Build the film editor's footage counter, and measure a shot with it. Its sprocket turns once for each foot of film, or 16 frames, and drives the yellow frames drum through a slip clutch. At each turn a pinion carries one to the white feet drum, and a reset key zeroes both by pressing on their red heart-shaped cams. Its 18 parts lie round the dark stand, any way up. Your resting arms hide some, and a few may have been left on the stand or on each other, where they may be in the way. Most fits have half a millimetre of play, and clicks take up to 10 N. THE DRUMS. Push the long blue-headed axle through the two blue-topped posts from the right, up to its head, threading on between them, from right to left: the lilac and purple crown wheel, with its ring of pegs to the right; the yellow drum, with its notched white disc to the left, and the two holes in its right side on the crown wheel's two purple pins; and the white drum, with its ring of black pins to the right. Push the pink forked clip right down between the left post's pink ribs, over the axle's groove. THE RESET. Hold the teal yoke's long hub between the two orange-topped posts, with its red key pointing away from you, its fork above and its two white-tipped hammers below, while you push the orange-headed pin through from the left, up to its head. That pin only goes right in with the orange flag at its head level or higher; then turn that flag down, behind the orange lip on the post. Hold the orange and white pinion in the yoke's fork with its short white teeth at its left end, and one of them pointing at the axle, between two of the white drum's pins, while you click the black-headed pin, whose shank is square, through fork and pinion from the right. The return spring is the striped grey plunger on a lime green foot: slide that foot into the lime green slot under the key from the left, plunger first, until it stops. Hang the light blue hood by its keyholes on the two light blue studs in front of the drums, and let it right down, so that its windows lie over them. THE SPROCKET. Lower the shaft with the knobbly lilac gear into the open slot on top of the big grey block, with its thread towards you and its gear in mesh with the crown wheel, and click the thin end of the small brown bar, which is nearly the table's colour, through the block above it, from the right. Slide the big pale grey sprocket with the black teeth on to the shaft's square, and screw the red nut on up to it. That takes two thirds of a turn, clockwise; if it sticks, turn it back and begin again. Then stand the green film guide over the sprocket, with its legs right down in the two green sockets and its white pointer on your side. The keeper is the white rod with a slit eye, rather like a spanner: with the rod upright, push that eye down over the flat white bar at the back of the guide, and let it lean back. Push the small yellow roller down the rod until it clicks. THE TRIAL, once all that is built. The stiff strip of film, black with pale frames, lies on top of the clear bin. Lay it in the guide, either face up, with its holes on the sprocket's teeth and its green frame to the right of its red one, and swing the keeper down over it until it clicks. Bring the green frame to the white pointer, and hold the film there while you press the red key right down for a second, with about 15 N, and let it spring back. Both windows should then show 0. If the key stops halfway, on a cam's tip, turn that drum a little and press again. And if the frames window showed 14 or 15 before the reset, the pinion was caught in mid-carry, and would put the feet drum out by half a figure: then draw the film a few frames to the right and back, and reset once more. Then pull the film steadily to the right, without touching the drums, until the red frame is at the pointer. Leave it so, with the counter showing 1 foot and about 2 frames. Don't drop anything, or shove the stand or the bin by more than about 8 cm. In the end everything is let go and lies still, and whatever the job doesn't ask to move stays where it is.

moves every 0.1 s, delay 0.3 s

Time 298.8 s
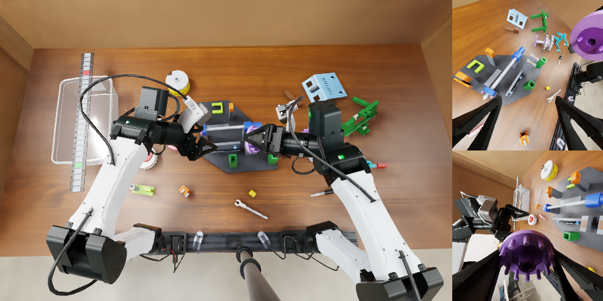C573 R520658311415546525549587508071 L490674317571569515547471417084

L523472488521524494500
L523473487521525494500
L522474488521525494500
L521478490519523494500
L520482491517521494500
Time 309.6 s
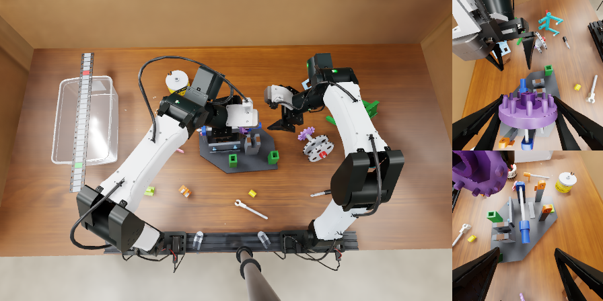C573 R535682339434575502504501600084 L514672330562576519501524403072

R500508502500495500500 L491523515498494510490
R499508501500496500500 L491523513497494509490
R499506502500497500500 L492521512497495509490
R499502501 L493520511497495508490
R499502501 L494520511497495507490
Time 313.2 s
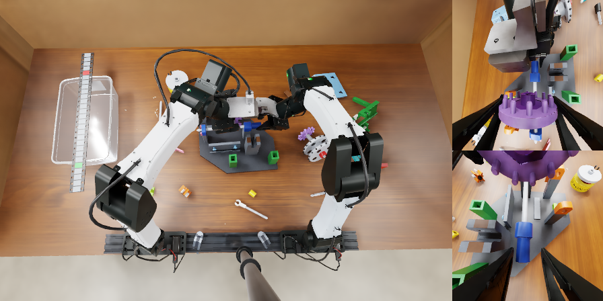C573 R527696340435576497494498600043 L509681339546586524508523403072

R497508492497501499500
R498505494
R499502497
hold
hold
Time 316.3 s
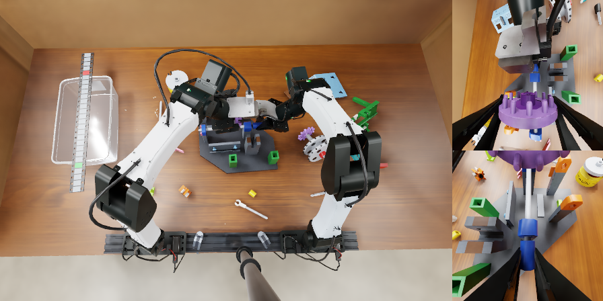C573 R529698338436577495495502600020 L509681339546586524508523403072

R527502502
R526503502
R529503502
R532503503
R535504503
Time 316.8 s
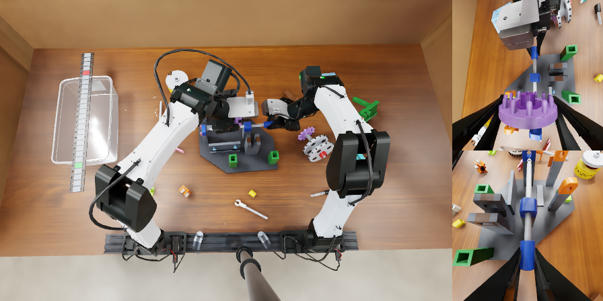C573 R538698339436577495495502600020 L509681339546586524508523403072

R538504503
R541504503502499497490
R544504504502499497490
R546504504503499496490
R550504505504500495490
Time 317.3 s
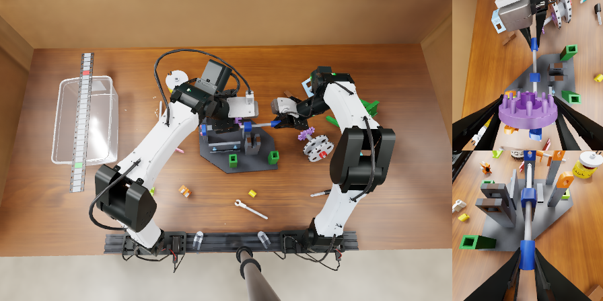C573 R544698339433574493494504600020 L509681339546586524508523403072

R552504505505500493490
R552504506505500492490
R549505506506500492490
R551505506506501491490
R553504506506501490490
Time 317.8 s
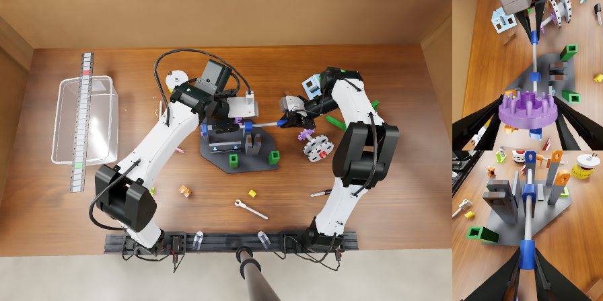C573 R548697340430570490493507600020 L509681339546586524508523403072

R551504506506501490490
R552505506506501490490
R555505506506502489490
R556504506506502489490
R558504506507502489490
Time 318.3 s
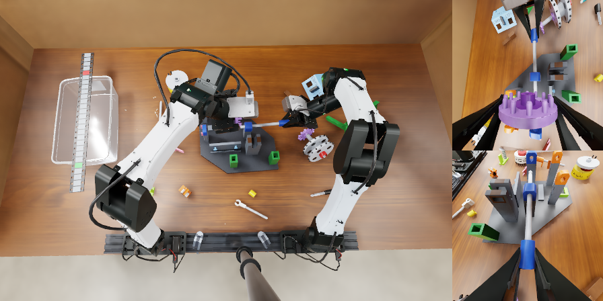C573 R549697340429569489492507599020 L509681339546586524508523403072

R560504507507503489490
R559504507507503489490
R558504506507503488490
R555504506507503488490
R552504506507503488490
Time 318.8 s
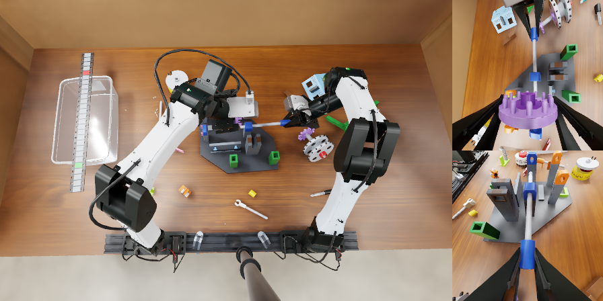C573 R551697340428568488491507599020 L509681339546586524508523403072

R548505506506502488490
R547505506506502488490
R547505506506502488490
R547505506506502488490
R547505506506502488490
R547505506506502488490
R547505506506502488490
R547505506506502488490
R547505506506502488490
R547505506506502488490
R500500500500500500490
hold
R503500500
R504501500
R504502501501501499506
R504503502
R504503501502502498500
R504504501502502498500
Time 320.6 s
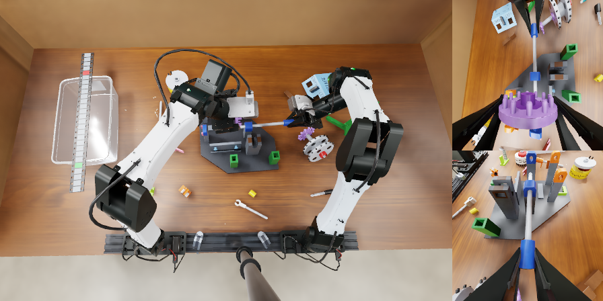C573 R553697340427568489492507599020 L509681339546586524508523403072

R504504500502502498500
R504504499502503498500
R504504498501503498500
R504504497500503498500
R507504497500503497500
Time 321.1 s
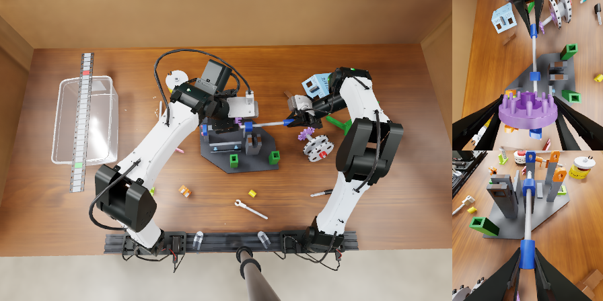C573 R553698341428568491492505600020 L509681339546586524508523403072

R509504497500503496500
R511504498501502494500
R513504498501502493500
R515505498501502493500
R516506498501502492500
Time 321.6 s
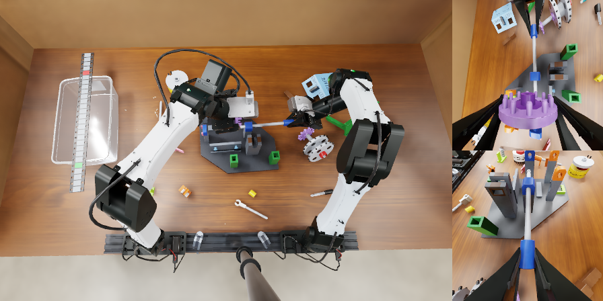C573 R554698341428569492493504600020 L509681339546586524508523403072

R518507498501502492500
R520506499501502491500
R522506499502502491500
R525506499502502491500
R528506499502502490500
R530506500503502489500
R533506501503502489500
R535506501503502488500
R529505502504501490500
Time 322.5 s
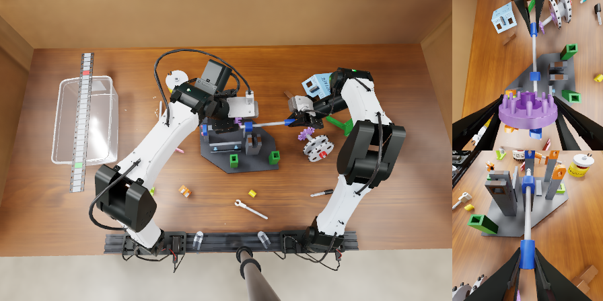C573 R554698341430571493493503600020 L509681339546586524508523403072

R520502502503500492500
R518501503503499494500
R517500503503499495500
R517501503503500496500
R515502502502500497500
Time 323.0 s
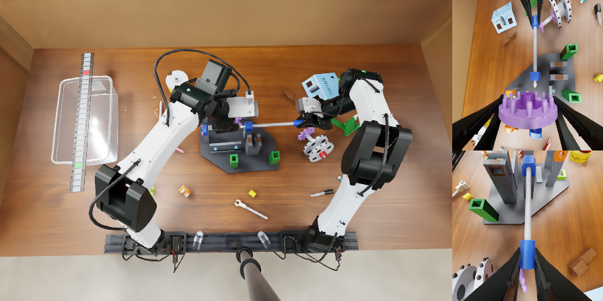C573 R563699341435576495495502600020 L509681339546586524508523403072

R512502502
R509503502
R506504502
R506504501
R506504501
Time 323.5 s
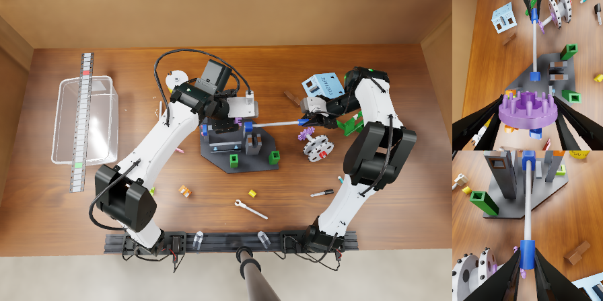C573 R566698341437578497495500600020 L509681339546586524508523403072

R506504501
R505504501
R504504501
R502504501
R502504501
R501504501
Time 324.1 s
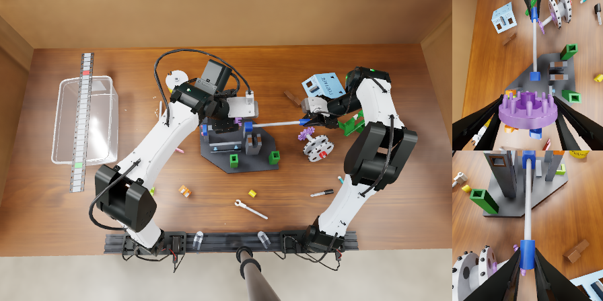C573 R567698341438578497495500600020 L509681339546586524508523403072

R501503501
R501503500
R501503500
R501503499
R500502499
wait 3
L506510502501500499490
L511519504502500498490
L510533500
L504545492494500502490
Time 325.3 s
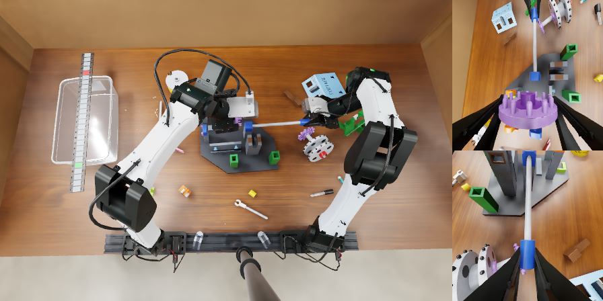C573 R567699341438578497495500600020 L509681340546585525508524403072

L503539489493500503490
L503538490493500503490
L503539490494500503490
L502542489493501503490
L502539488492501504490
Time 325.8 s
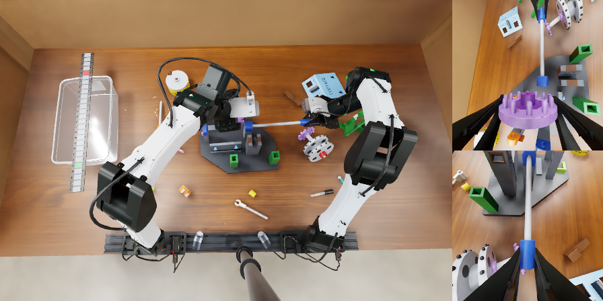C573 R567699341438579497495500600020 L511685343549582530510529405072

L502536488492501504490
L502537489492501504490
L501540488492501504490
L501540487491501504490
L501540487491501504490
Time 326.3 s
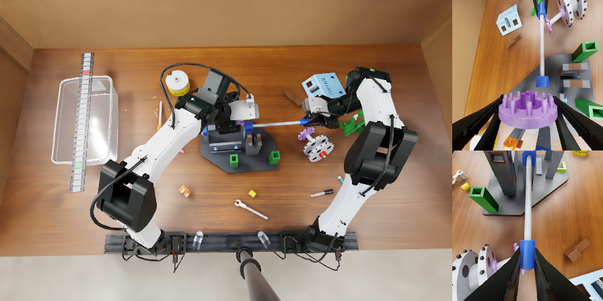C573 R567699341438579497495500600020 L511688343550581531510530405072

L501539487491501504490
L501536487492501504490
L501534488492501504490
L502531489492501504490
L502530489492501504490
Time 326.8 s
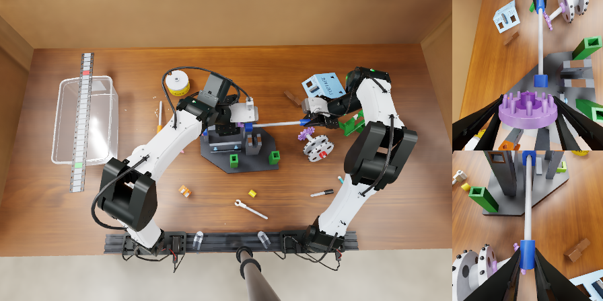C573 R567699341438579497495500600020 L511692343549582530510529405072

L502530489492501504490
L502529489493501503490
L501525490494500503490
L500515493496500502490
L500505498
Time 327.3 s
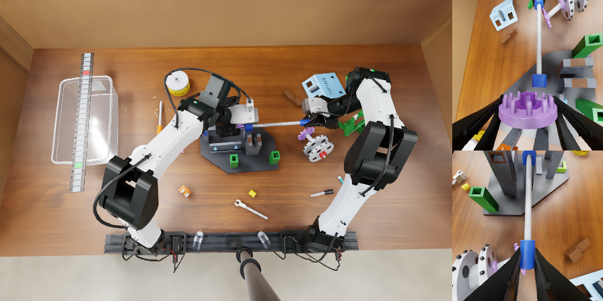C573 R567699341438579497495501600020 L511695342548583528509527404072

hold
hold
L501504500
L501507501
L501509501
L501508500
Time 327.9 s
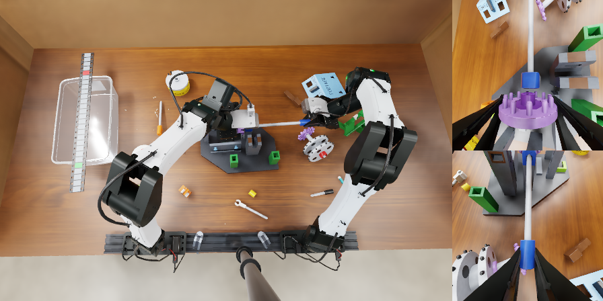C573 R567699341438579497495501600020 L512700340547585524508523403072

L501508499
L502507499
L502507499
L501505499
L500503499
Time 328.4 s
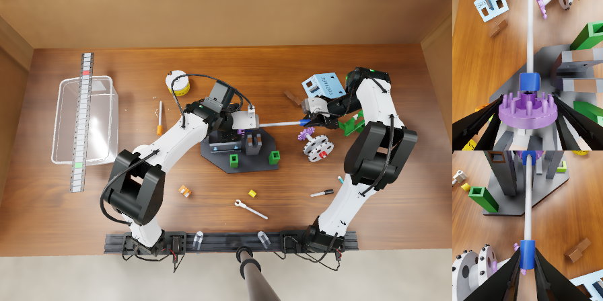C573 R567699341438579497495501600020 L512703340547585524508523403072

hold
hold
hold
hold
L499500502
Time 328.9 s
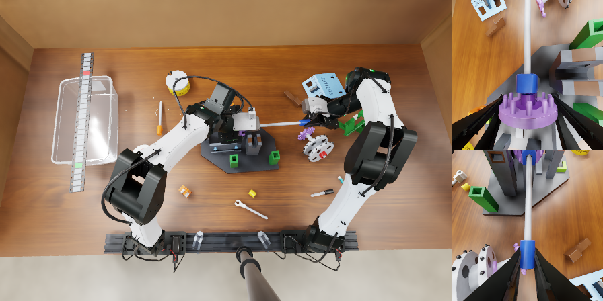C573 R567699341438579497495501600020 L513704339547585523508522403072

L499500503
L499500503
L499499503
L499499503
L499498503
L499498503
L499498503
L500498503
L500497503
L500497503
L500496502
L500496502
L500496502
L501497502
L501498501
hold
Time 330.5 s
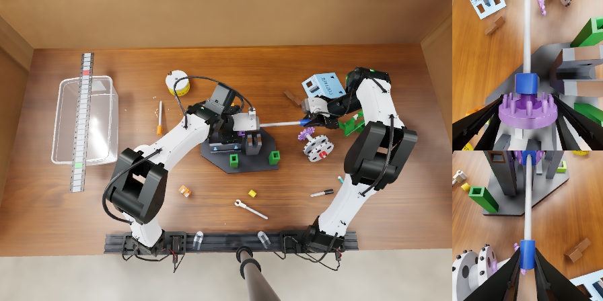C573 R567699341438579497495501600020 L513705339546586523508522403072

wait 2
R497500500
R494499499499500501500
R493499498
R492498498
R491498498
R490498498499501502500
R488497499
R487495499
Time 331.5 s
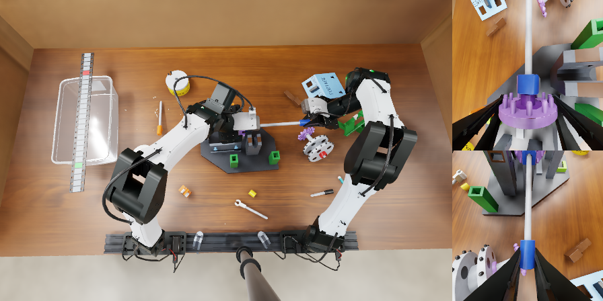C573 R567699341438579497495500600020 L513704340547585524508523403072

R487494499
R486494499499500502500
R484493498499500503500
R482493498499500504500
R479493498499500505500
R476493498499501505500
R474493498499501506500
R471492497499500507500
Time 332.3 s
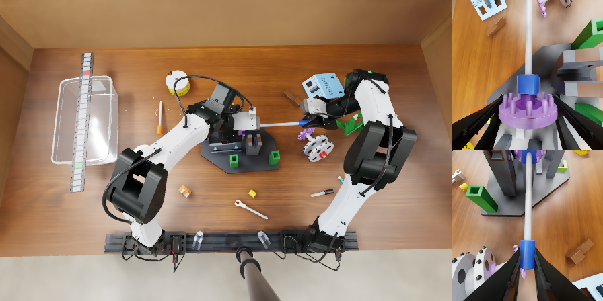C573 R567700341438578497496501600020 L513704340547585524508523403072

R468492497498500509500
R466492497498500510500
R463492497497499510500
R461492496497499511500
R461492497497499511500
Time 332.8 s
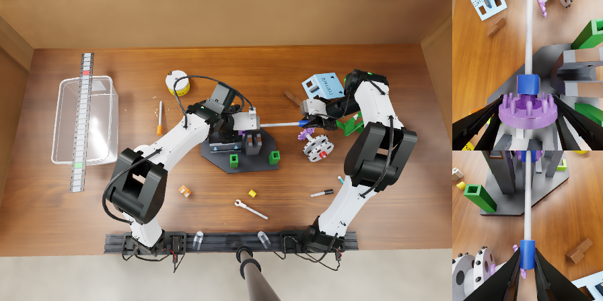C573 R567701341438579499497499600020 L513704340547585524508523403072

R461492496497499511500
R461492496497499511500
R461491496497499511500
R461491497496499511500
R461491497496499511500
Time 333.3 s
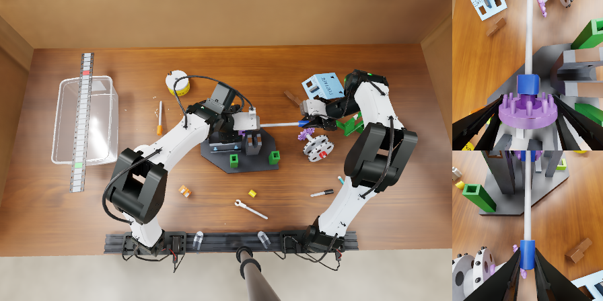C573 R567701341439579499497499600020 L513704340547585524508523403072

R461491497496499511500
R461491497496499511500
R461491497496499511500
R461491497496499511500
R461491497496499512500
R461491497496499512500
R461491497497499511500
R500500500500500500500
hold
R498500500
R497499500
R497498500
R497497499499499500500
R498495500
R498494500
R498493500498499500500
R498492501
R498492502
R498493504500498500500
R498494504
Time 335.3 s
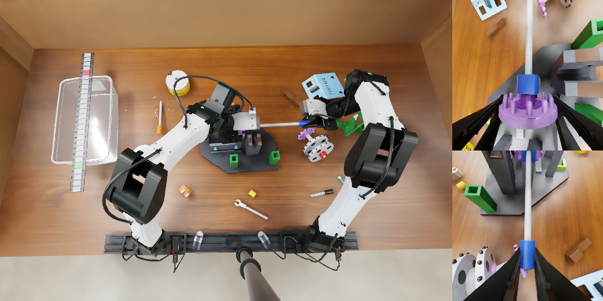C573 R567700341439579499497499600020 L513704340547585524508523403072

R497495504
R496496503
R496496503
R496496503
R496497503
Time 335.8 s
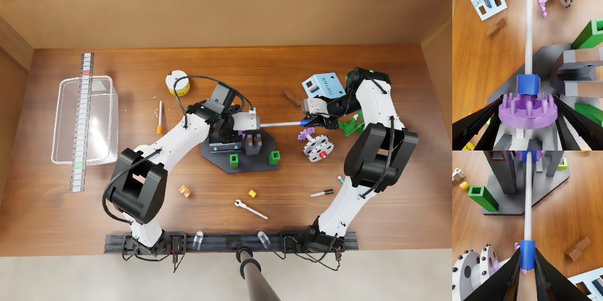C573 R567699341440580498496500600020 L513704340547585524508523403072

R496497502
R497498501
R498498501
R498499501
R498499501
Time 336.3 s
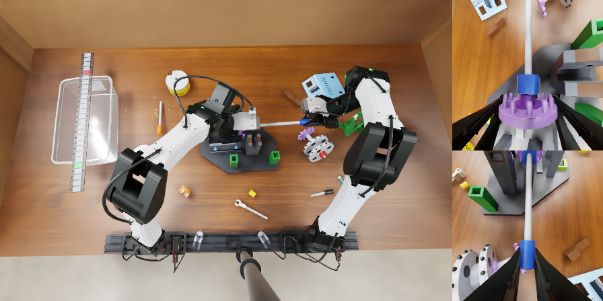C573 R567698341440580497495500600020 L513704340546585524508523403072

R498499501
hold
hold
R498499500
R497499500499501501500
R496499500
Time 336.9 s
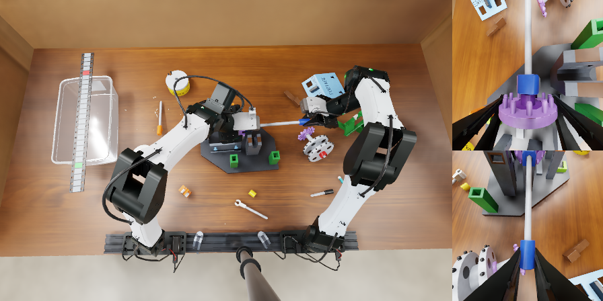C573 R567698341440580497495500600020 L513704340546585524508523403072

R496499500
R496499499499501501500
R497500499
R497500499
R497500498499502501500
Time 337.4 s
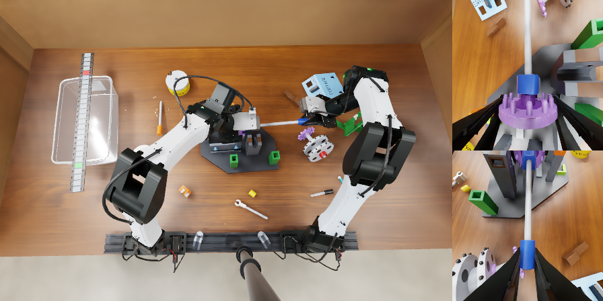C573 R565698342438579497494499600020 L513704340546585524508523403072

R496500498
R495500498
R494500497498502501500
R493500497498502501500
R493500497498502501500
R493500497498502501500
R493500497498502501500
R493500497498502501500
R493500497
R494498498
R495497499
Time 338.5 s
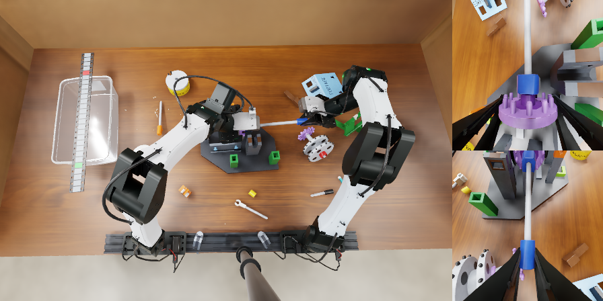C573 R564698341438578496495500600020 L513704340546585524508522403072

R495496500
R496496500
R496496500
R496496500
R496496500
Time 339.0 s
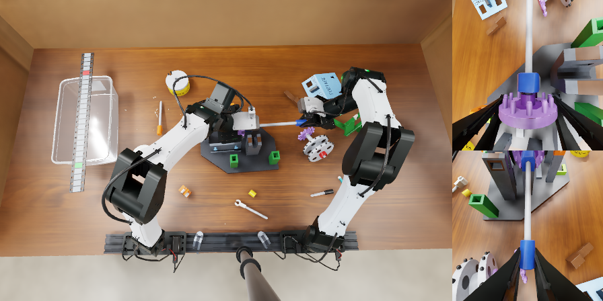C573 R564699341438578496496503600020 L512704340546585524508522403072

R496496500
R496496501
R496496501
R494497501502500502500
R492497501502500502500
R489497500501500503500
R487497500501499504500
R484496499501499505500
R481495500501499507500
R479494499500499508500
R476494500500499509500
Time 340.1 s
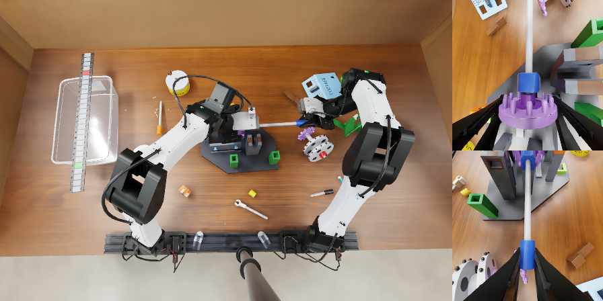C573 R564699341438578497497502600020 L512704340546585524508522403072

R473494499500499510500
R471494499500499511500
R471494499499499511500
R472494499499499511500
R472494499499498511500
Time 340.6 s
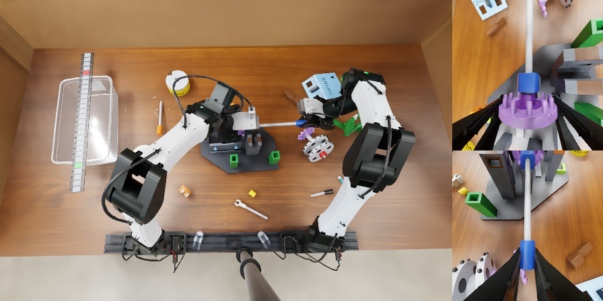C573 R564700341438578498497501600020 L512704340546585524508522403072

R472494499499498511500
R472494499499499511500
R472494499499498511500
R471494499498498511500
R472494499498498511500
R472494499499498511500
R472494499499498511500
R472494499499498511500
R472494499498498511500
R472494499498498511500
R500500500500500500500
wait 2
R498500500
R498499500
R498499499
R498499500 L500501500
R498499500 L500501501
R497498500
R497498500
R497498500 L500502500
R497498500499499501500 L500501499
R497498500 L501501498
R497497500 L501501497
R497497500 L501500498
R497497500 L501500498
R497497500 L501500499
R496496500 L500499501
R496496500 L500500501
R496496501499498501500 L500500502
R496496501 L500501501
R496496501
R496497501 L501501500
R496497502500498502500 L501501498
R496497502501498502500 L501501498
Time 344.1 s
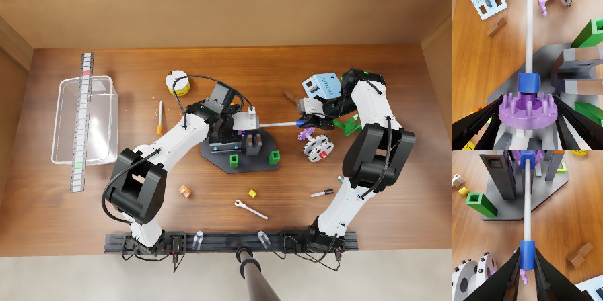C573 R564699340438579498498501600020 L512704340546585524508522403072

R496499502501498503500 L501500497
R496500502501498503500 L501500498
R496500501500498503500 L501499498
R496499501 L501499500
R495499500 L500499501
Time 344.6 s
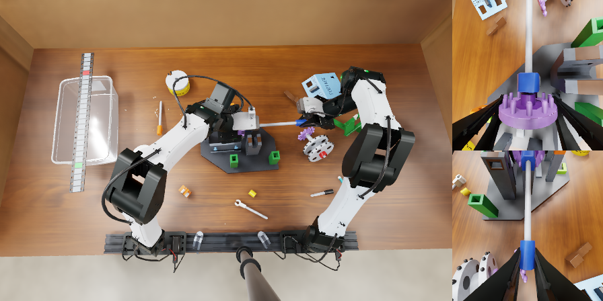C573 R564698341439579497496501600020 L512704340546585524508523403072

R495499500
R495499500 L500500502
R494499500 L500500501
R494499500 L500501501
R494499500 L501501499
R493499500 L501501498
R493499500 L501500498
R493499500 L501500498
R492499500 L501499498
R492499500 L501499499
R491499499 L500499500
R491499499 L500499501
R491499499
R490499499 L500500502
R490499499 L500501501
R490499499 L500501500
R489499499 L501501499
R489499499 L502501498
R489499499 L501500498
R488499499 L501499498
R488499499 L501499498
R488499499 L501499499
R487499499 L500499500
R487499499 L500499501
R487499499 L500500502
R486499498
R486499498 L500500501
R486499498 L500501500
R485499498500500503500 L501501499
R485499498500500503500 L501501498
R484499497500500503500 L501500498
R484499497499500503500 L501499498
R484498497499500503500
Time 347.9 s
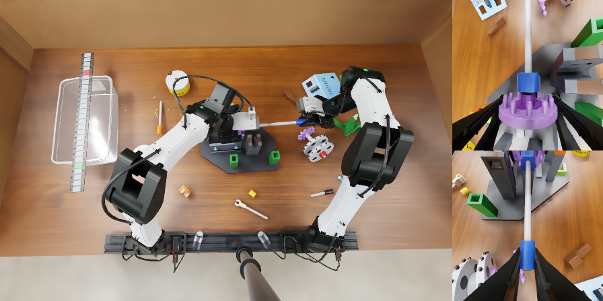C573 R564699341439579496496501600020 L512704340546585524508523403072

R484498497499500503500 L501499500
R483498497499500503500
R483497497499500503500
R484498497499500503500
R484497497499500503500
R484497497499500503500
R484497497499500503500
R483497497499500503500
R484497497499500503500
R484498497499500503500
R484497497499500503500
R484497497499500503500
R484497497499500503500
R484497497499500503500
R483497497499500503500 L500499501
R483497497499500503500 L500499502
R483497497499500503500 L500500502
R482497497499500503500 L500501502
R482497497499500504500 L500501501
R481497496499500504500 L500501500
R481497496499500504500 L501501499
R481497496499500504500 L501501498
R480497496499500504500 L501500498
R480497496499500504500 L501500498
R480496496499500504500 L501499499
R480496496499500504500 L501499500
R479496496499500504500 L500500501
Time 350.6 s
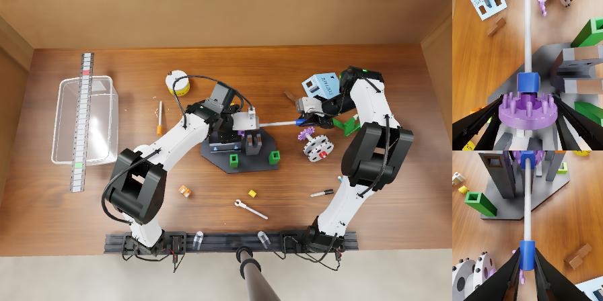C573 R564699341439579497495501600020 L512704340546585524508523403072

R479496496499500504500 L500500502
R479495495499500504500
R479495495498500504500 L500501502
R478495495498500505500 L501501501
R478494495499500505500 L501502500
R478494495499500505500 L501501499
